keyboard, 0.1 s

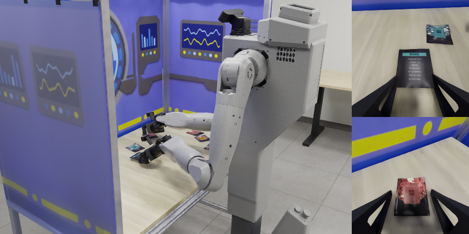R -162 854 2059, -35 64 68, 89 0 46, 88. L -170 870 1724, -62 65 45, 58 -1 81, 75. Camera 884, 0 34 94, 100 0 0

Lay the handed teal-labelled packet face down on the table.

L> a1 r2 w1 x6
